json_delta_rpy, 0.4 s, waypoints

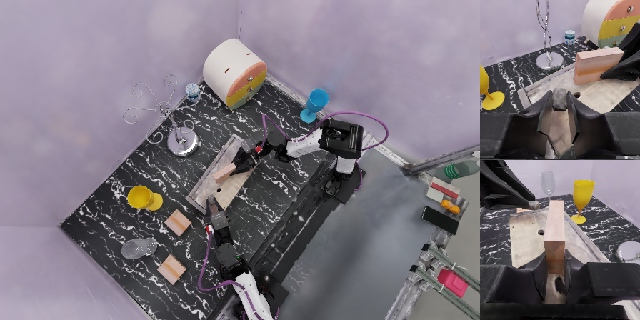R 361 5 167, 32 94 8, 95 -32 0, 21. L 338 139 198, 85 -53 3, -53 -85 0, 23. Camera 207 161 1056, 16 -23 -96, -79 -62 1

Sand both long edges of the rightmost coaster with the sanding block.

{"right": {"grip": 0.00}, "left": {"position": {"x": 25.1, "y": -33.8, "z": 58.2}, "rotation": {"roll": -1.8, "pitch": 0.7, "yaw": 20.2}, "grip": 0.00}}
